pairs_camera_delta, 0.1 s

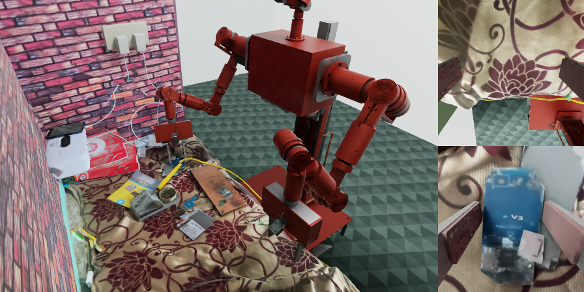R -186 63 1267, 13 98 18, -96 17 -24, 58. L 181 277 786, 2 83 56, -55 -45 70, 94. Camera 793, 0 -83 -56

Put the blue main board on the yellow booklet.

R: position x=+0 y=-10 z=-8 rotation rx=+0.0 ry=+0.0 rz=-0.1 grip=-12 | L: position x=+0 y=+0 z=-2 rotation rx=-0.1 ry=-0.1 rz=+0.1
